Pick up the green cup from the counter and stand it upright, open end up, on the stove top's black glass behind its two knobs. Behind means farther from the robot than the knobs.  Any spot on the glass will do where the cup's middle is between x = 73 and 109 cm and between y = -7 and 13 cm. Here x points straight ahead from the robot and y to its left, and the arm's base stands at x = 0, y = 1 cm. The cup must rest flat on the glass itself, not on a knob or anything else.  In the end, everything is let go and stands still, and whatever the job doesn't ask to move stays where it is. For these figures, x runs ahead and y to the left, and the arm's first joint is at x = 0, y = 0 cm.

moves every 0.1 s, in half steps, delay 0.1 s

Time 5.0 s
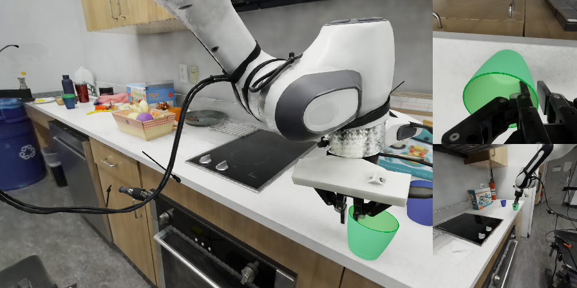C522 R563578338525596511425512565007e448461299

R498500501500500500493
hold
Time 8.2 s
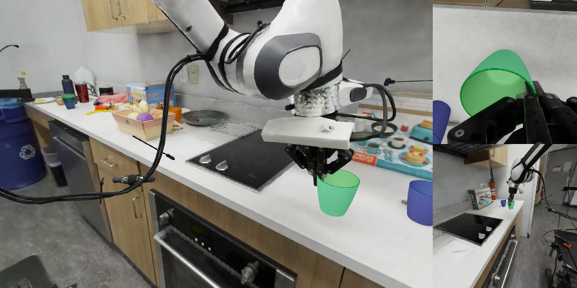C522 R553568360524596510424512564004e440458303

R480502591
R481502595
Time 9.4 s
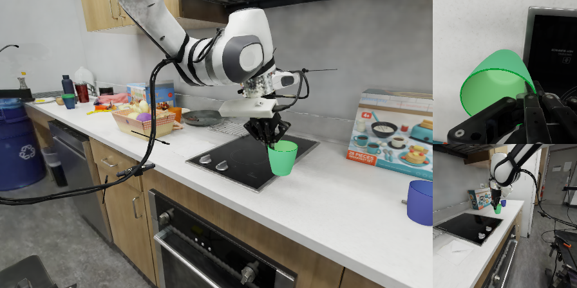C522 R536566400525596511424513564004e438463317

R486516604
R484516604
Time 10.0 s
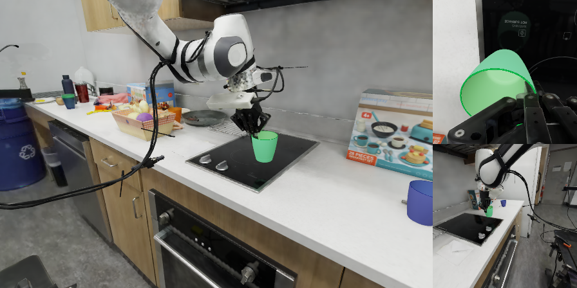C522 R528566421525596511424513564004e437469326

R494522578
R499532566
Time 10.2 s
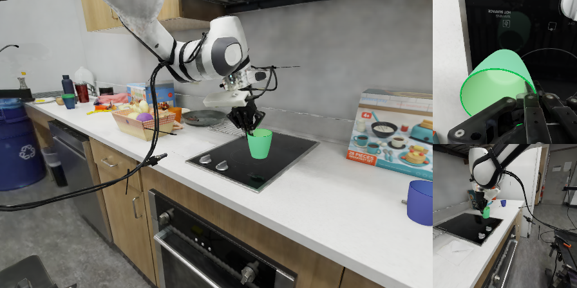C522 R526566427525596511424513564004e437471329

R503538554
R504542549
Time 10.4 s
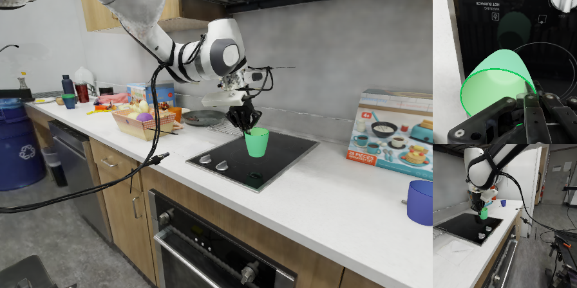C522 R525567430526596511424513564004e438473331

R502542544
R501538540
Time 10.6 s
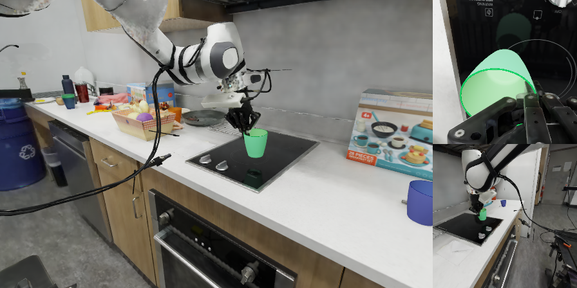C522 R525569432526596511425513564004e438475333

R502530533
R504530526
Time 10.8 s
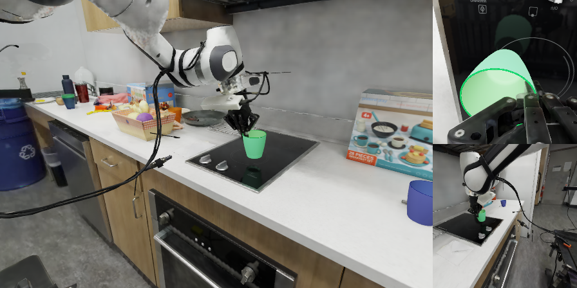C522 R525571434526596511425513564004e438477334

R504530520
R506534517
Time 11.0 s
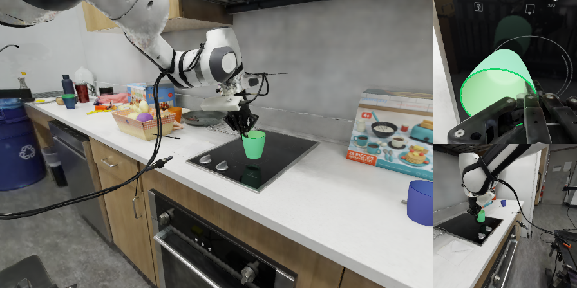C522 R525571435526596511425513564004e438477334

R505536515
R504536518
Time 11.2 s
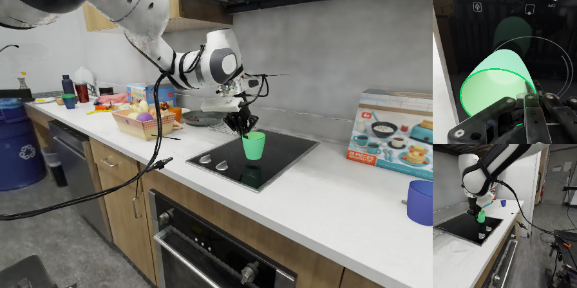C522 R524573435526596510425513564004e439478335

R506530517
R506524517
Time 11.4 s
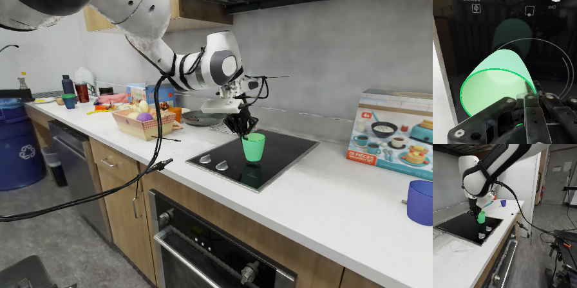C522 R524574435525596510425513564004e439479335

R506520517
R505518515
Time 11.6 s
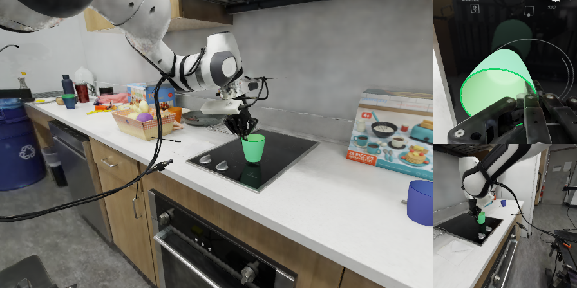C522 R524574435525596510425513564004e439479335

R505518515
R505518515
R506518513
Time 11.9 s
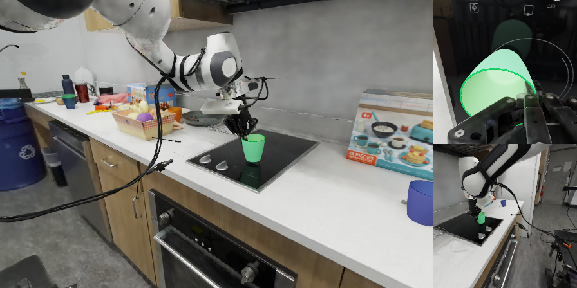C522 R524575436525596510425513564004e439480336

R505514509
R506508504
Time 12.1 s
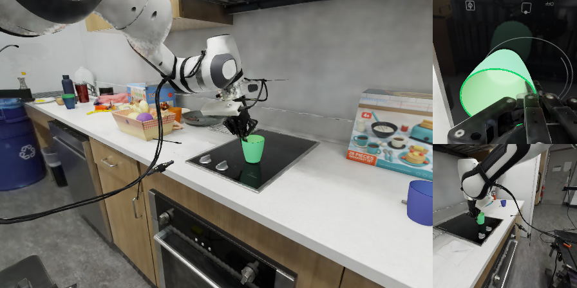C522 R524576437525596510425513564004e440481337

R504502501
R501502497
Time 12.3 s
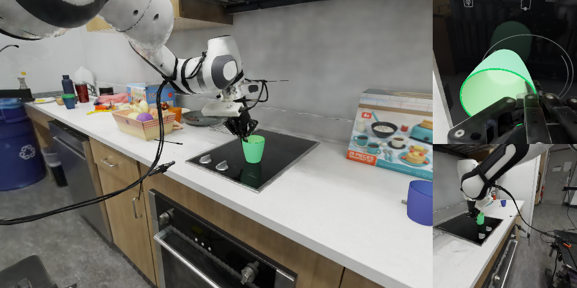C522 R525576437525596511425513565004e440482337

R499502496
R496502495
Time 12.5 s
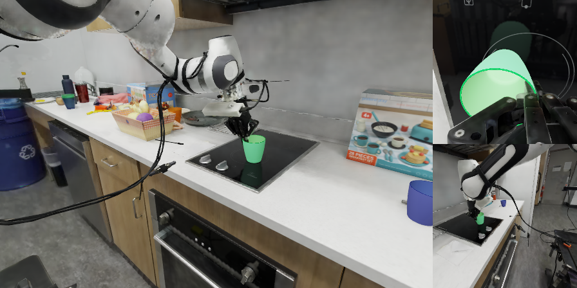C522 R525576437525596511425512565004e441482337

R496502495
R496502495
R496502495
R496502495
R496502495
R496502495
R497502497498498501540
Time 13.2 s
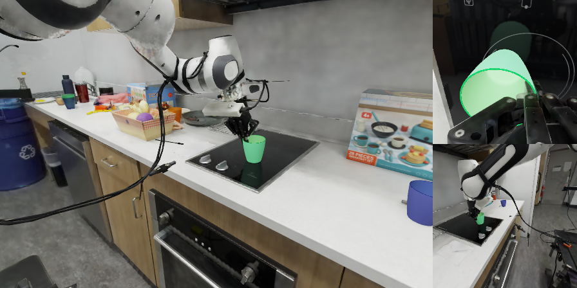C522 R525576437525596511425512565004e441482337

R497502497498498501540
R497502497500498500538
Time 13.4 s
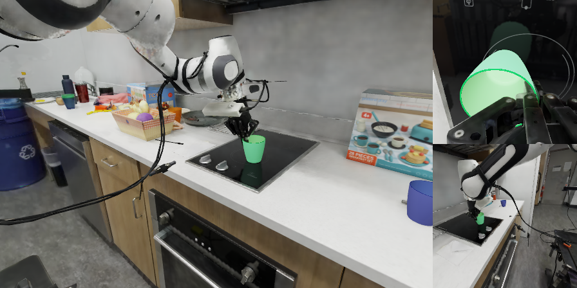C522 R525577437524597510425512565014e441482337

R501496502502498499529
R499476503504498499521
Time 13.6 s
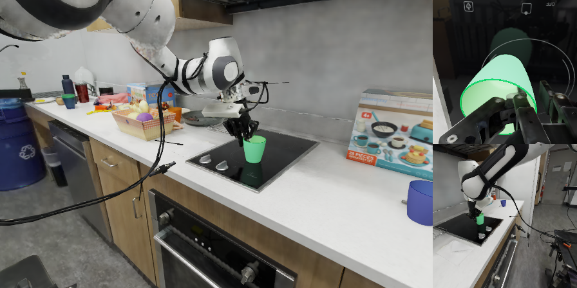C522 R525577436524597509425512565031e441482337

R494456500503498497513
R486422496
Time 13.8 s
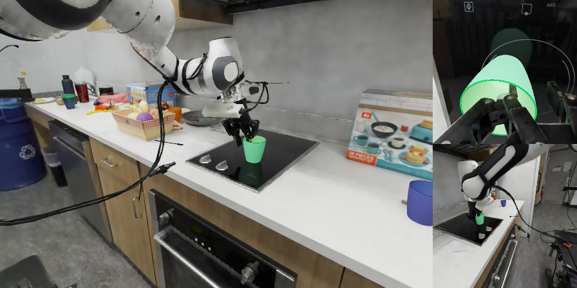C522 R525577436524597510424512564044e440481336

R476392491
R468388485
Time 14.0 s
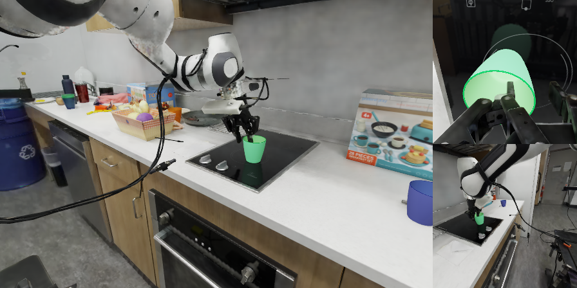C522 R525571437525596511424512564044e439479335

R464394480
R470430480
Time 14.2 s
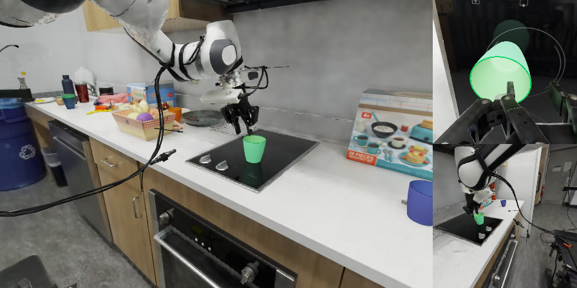C522 R523562437525596511424512564044e438476333

R477462482
R485486486
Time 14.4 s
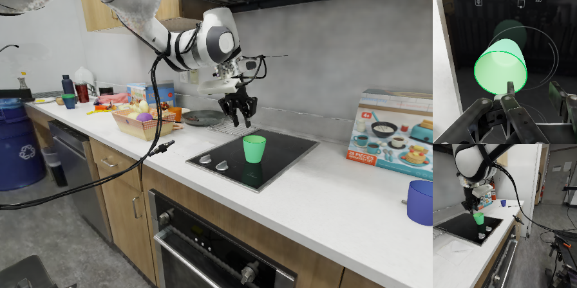C522 R522558436525596511424512564044e437474332

R491496490
R491496492
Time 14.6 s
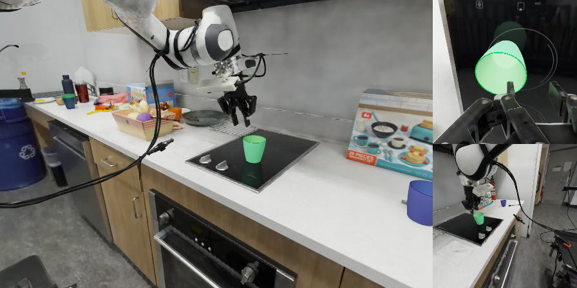C522 R521558435525596511424512564044e436473332

R492492494
R492490496
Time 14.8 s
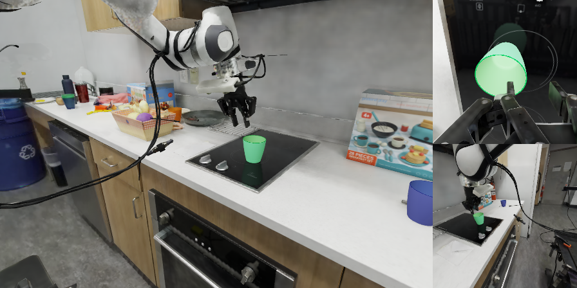C522 R521559435525596511424512564044e436473331

R495490497
R499494496
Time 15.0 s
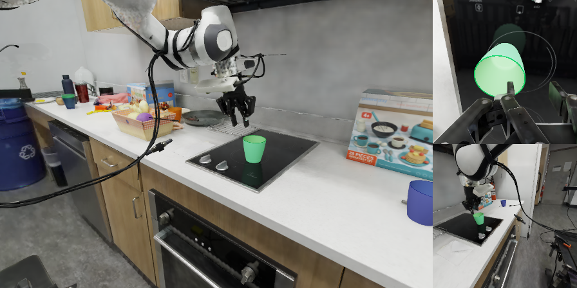C522 R520558435525596511424512564044e436472331

R503498497
R504500499
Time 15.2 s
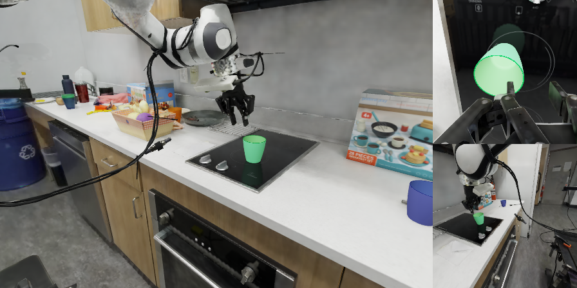C522 R520557435525596511424512564044e435472331

R504502501
hold
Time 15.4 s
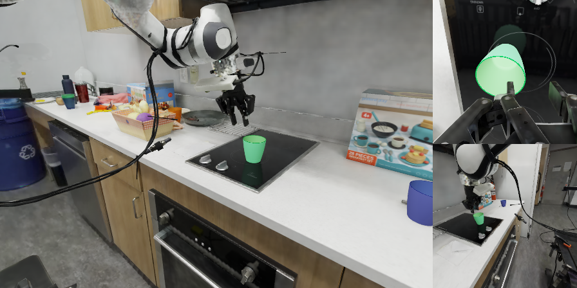C522 R520557434525596510424513564044e435472331

R501502504
R501502504
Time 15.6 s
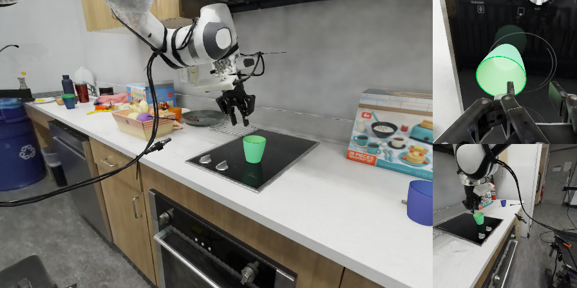C522 R520557434525596510424513564044e435472331

R501502504
R501502504
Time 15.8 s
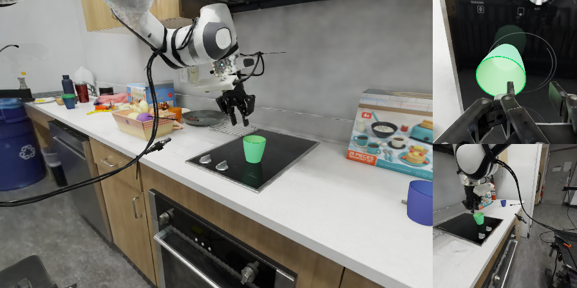C522 R520557434525596510424513564044e435472331

R503502503
R503502503
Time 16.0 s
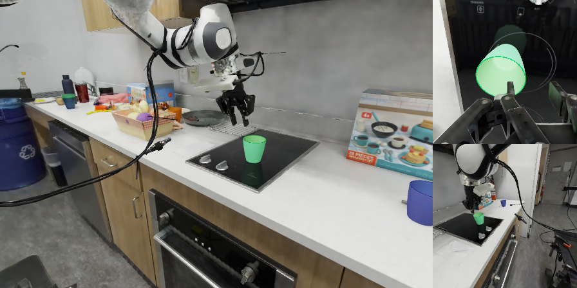C522 R520557434525596510424513564044e435472331

R503502503
R501502504
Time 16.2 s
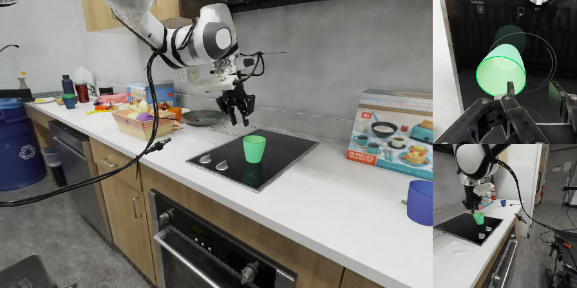C522 R520557434525596510424513564044e435472331

R501502504
hold
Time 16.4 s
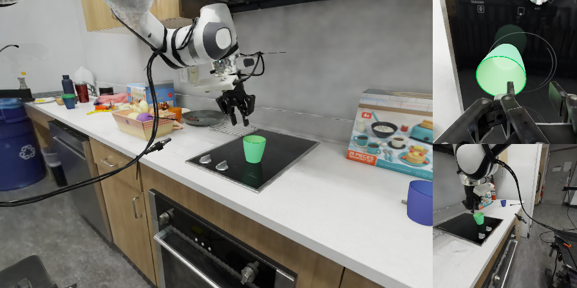C522 R520557434525596511424513564044e435472331

hold
hold
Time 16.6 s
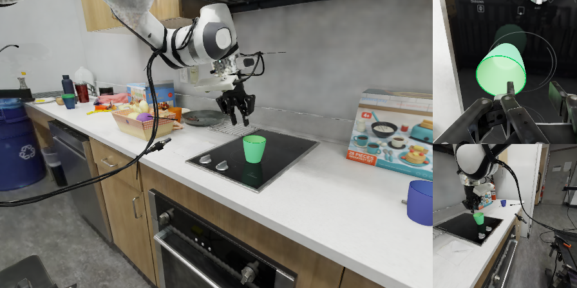C522 R520557434525596511424513564044e435472331

done
